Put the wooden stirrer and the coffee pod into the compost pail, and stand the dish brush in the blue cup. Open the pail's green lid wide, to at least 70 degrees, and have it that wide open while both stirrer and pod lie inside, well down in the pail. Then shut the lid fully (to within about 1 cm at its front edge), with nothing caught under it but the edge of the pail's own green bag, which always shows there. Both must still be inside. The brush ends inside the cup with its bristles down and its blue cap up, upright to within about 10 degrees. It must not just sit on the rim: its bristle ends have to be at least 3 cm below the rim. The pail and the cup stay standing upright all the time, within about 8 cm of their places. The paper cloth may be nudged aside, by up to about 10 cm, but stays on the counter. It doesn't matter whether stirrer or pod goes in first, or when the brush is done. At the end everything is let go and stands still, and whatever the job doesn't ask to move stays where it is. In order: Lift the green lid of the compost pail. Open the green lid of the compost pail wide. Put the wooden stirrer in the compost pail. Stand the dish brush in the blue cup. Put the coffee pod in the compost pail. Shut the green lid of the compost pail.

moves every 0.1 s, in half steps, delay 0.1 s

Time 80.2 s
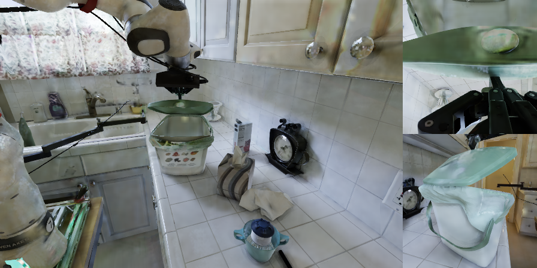C523 R480550445497582557400497500000e385474343

R509628447501504494500
R511604467500502492500
R514580481500502492500
R518564490498502492500
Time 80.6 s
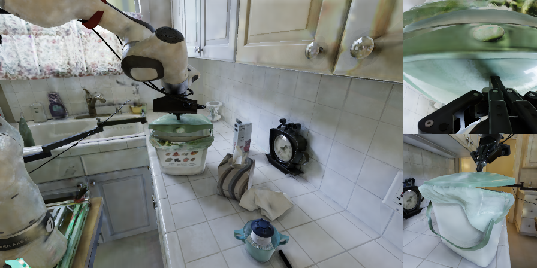C523 R479567437498582558400497500000e385474342

R522556497499504494500
R523540501499504494500
R523530503499502494500
R523520503499502494500
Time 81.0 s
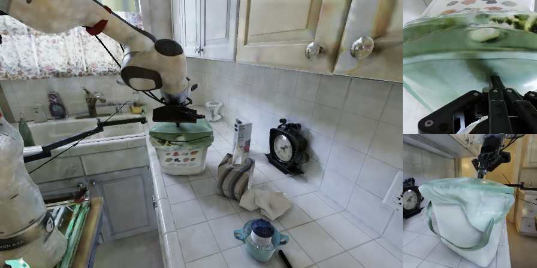C523 R479573436498582558400497500000e386474342

R523514503499502494500
R523512503499502494500
R523512503499502494500
R519512504
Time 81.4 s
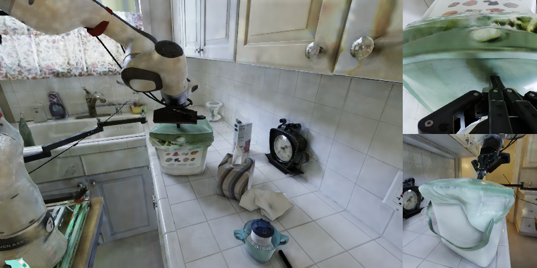C523 R479574436499582558400498500000e387474343

R513508503
R509504504
R507502503
R505502503
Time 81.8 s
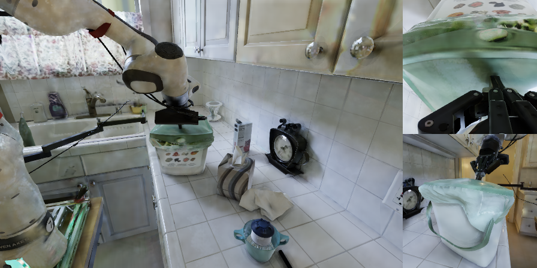C523 R481574436500582557400500501000e388474343

R503502503
R502504502
hold
hold
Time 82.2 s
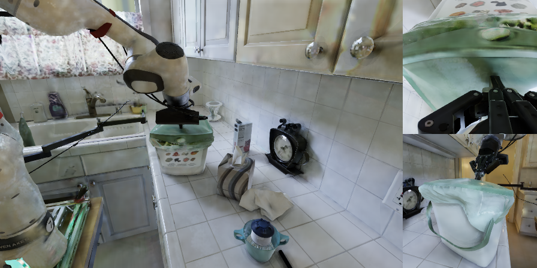C523 R482574436501582557400500501000e388474344

R498504500
R498504500
R498504500
R498504500
R498504500
R497472495
R497442486
R498398462500500500540
R494362434500502500540
R491356420500504502540
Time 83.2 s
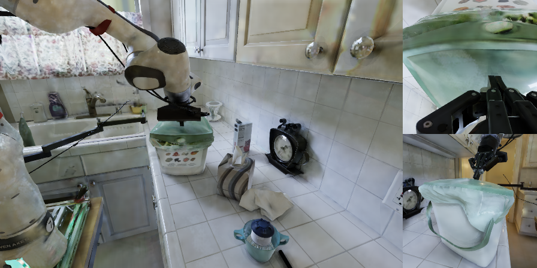C523 R483570436500582557400501500008e387474343

R484366415498504502540
R478406435498504502540
R478444456497504503540
R480472472495504503540
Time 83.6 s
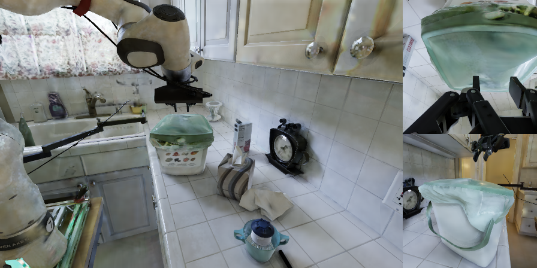C523 R484554428501581559400501500046e380474337

R481486477495502503537
R483488477495502503528
R483486479495502503518
R486484481497504503509
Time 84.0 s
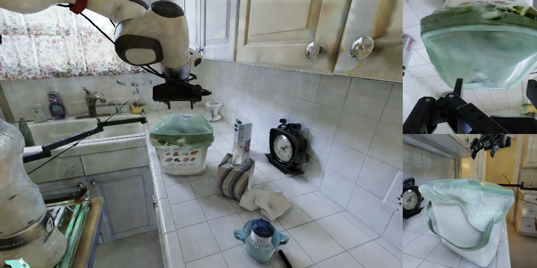C523 R483553427500581558400501500083e379474336

R489484486
R490488492
R493496497
R496504499
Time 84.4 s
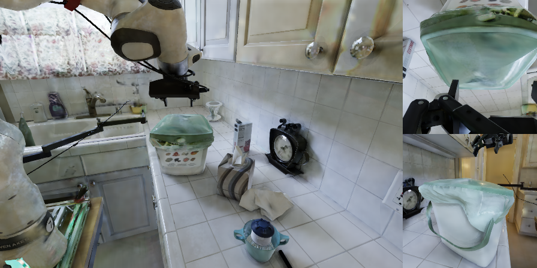C523 R482550425501582558400500502088e376475334

R498510500
R500510500
R502506500
R504502501
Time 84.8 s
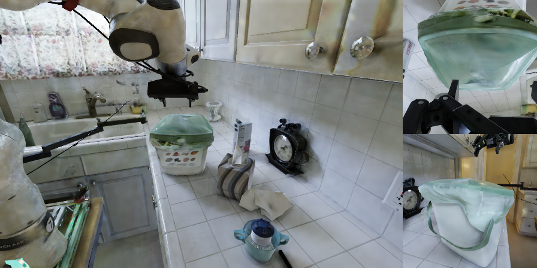C523 R481551425500582557400499502088e376475334

R504500501
R505500503
R505500503
R505500503
R505500503
R503500503
R502500502
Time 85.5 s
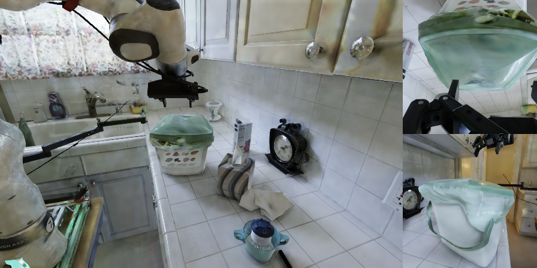C523 R481551425501582557400499502088e376475334

hold
hold
hold
hold
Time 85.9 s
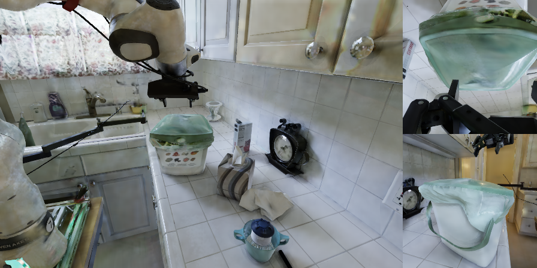C523 R481551425501582557400500502088e376475334

hold
hold
hold
hold
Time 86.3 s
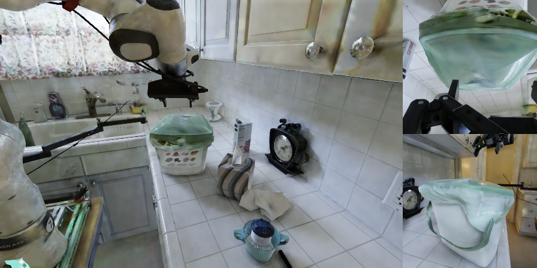C523 R481551425501582557400500502088e376475334

hold
hold
hold
hold
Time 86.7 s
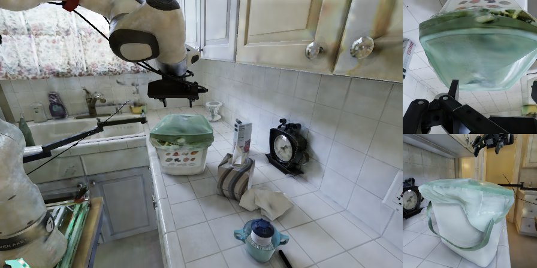C523 R481551425501582557400500502088e376475334

done
